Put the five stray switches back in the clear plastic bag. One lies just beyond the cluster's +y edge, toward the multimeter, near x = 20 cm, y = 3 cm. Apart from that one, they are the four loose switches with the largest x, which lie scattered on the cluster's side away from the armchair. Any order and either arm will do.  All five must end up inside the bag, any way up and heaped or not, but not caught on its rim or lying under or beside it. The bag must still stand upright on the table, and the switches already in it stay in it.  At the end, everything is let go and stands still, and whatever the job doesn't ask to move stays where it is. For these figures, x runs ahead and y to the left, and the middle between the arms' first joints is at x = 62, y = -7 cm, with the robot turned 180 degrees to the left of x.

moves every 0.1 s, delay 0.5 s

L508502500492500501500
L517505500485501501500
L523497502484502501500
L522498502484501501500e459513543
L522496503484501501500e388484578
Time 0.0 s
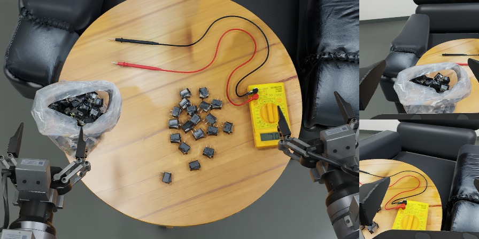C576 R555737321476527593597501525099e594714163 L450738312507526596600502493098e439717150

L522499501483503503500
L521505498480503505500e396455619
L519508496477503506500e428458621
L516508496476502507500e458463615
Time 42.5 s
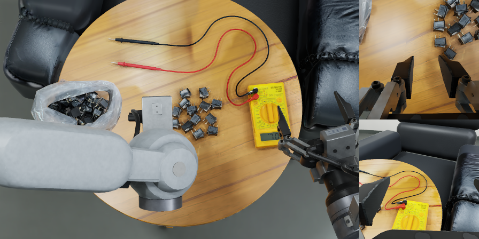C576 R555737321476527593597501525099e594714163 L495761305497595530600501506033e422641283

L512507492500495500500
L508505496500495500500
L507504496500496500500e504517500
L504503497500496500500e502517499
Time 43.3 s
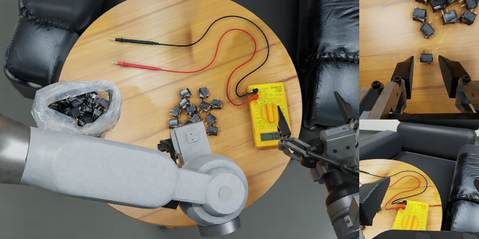C576 R555737321476527593597501525099e594714163 L507766297492596529596500527033e431660287

hold
Le498506498
Le498506498
hold
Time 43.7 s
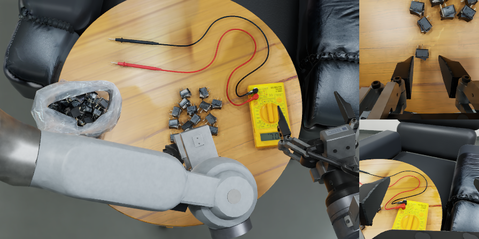C576 R555737321476527593597501525099e594714163 L509768296491596528595500532033e433664287

hold
hold
L497502500500505500500
L494504499500510500500
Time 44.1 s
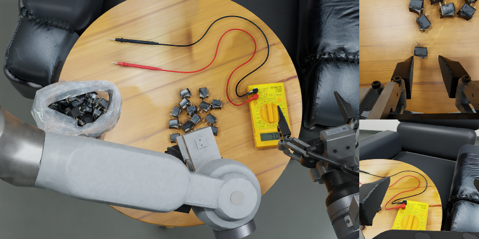C576 R555737321476527593597501525099e594714163 L510768295490596528595500532033e434666287

L494508498500512500500
L497509500500512500500
L499509501500507500500
L499508502
L500508502
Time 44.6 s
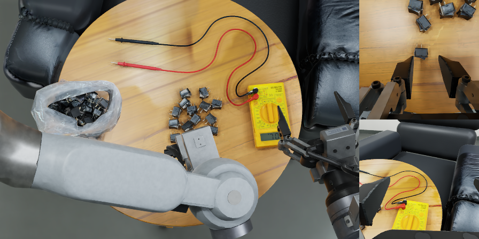C576 R555737321476527593597501525099e594714163 L509769295492596528596500526033e432666287

L500508501
L500508502
L500508502
L500505501
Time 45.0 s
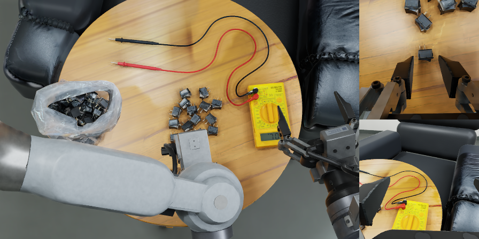C576 R555737321476527593597501525099e594714163 L508772296495596529599500516033e430665286

L501502499
L501501499
hold
hold
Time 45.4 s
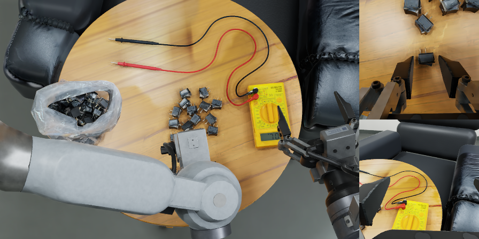C576 R555737321476527593597501525099e594714163 L507775297495596529599500516033e430667286

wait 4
L501500500500500500467
L501500500500500500467
L500500500500500500478
L500500500500500500482
L500500500500500500482
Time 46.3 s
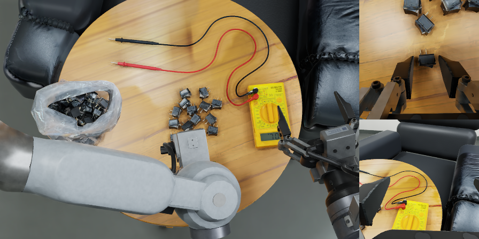C576 R555737321476527593597501525099e594714163 L507776297495596529599500516033e430667286

L500500500500500500482
L496487502
L492474503500502500490
L482466511501505500490
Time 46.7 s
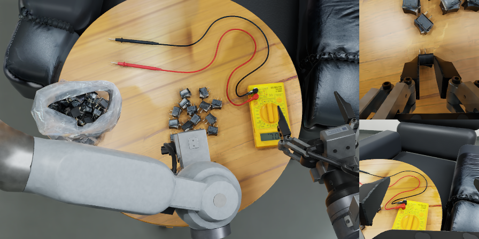C576 R555737321476527593597501525099e594714163 L508776297495596529599500516019e429666285

L473468514501507500490
L470475516500506500490
L472481515500506499490
L474485515500505499490
L471488515500505500490
L471489516501505500490
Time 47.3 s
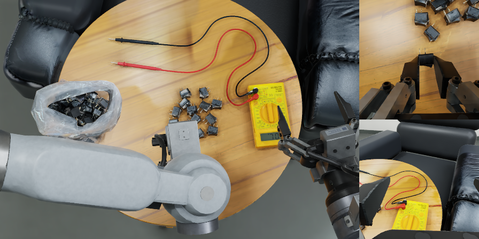C576 R555737321476527593597501525099e594714163 L500765300497596529600501510019e421659283

L471491516501504500490e472497477
L471493516500505500490e473500477
L471494517500505500490
L470494518500504500490
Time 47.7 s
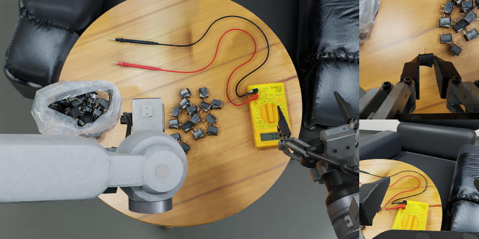C576 R555737321476527593597501525099e594714163 L491759305500596529600500502019e409652276

L471496517500504500490
L472498517501504500490
L476499514501503500490
L480500511500502500490
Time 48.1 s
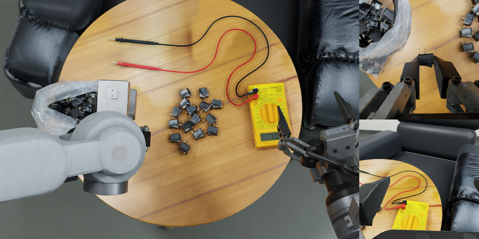C576 R555737321476527593597501525099e594714163 L477756312502596529600500493019e398649266

L488499507
L490501507500501501490
L491503506500502500490
L490503506
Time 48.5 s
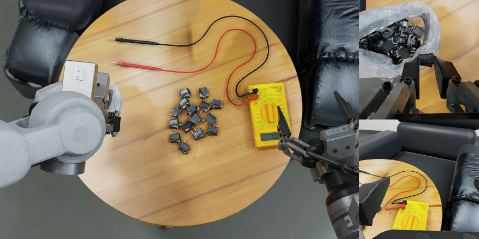C576 R555737321476527593597501525099e594714163 L468755317504596529599500487019e392647259

L491503504500501500490
L494503504e501491501
L493503503e502489502
L493501505501501501490
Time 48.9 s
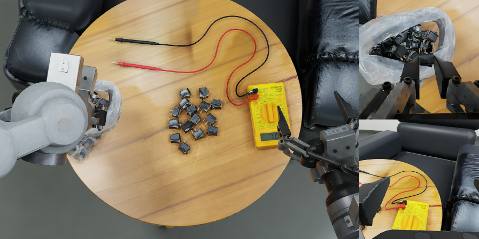C576 R555737321476527593597501525099e594714163 L463756320505596529599500484019e390646257

L494501504
L497500502
L498500502e501495500
hold
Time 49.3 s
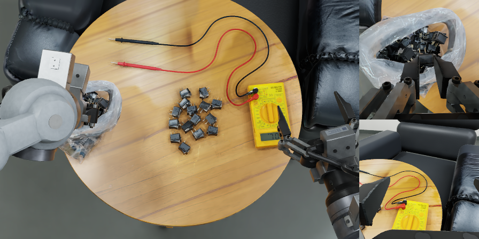C576 R555737321476527593597501525099e594714163 L460757321505596528598500483019e389645256

hold
hold
hold
hold
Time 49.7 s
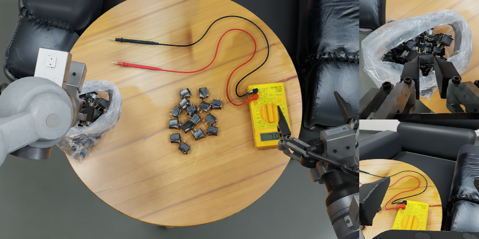C576 R555737321476527593597501525099e594714163 L458758322505596529598500482019e389644256

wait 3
L500505499
L500509499
L500511499
L500506499
L500505499e504494504
L500507499e505493505
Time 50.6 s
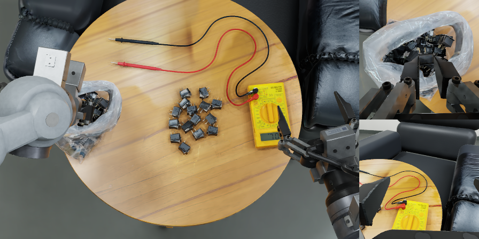C576 R555737321476527593597501525099e594714163 L458758323505596529598500482019e390643256

L499508500
L498508500
L499505500
L499503499
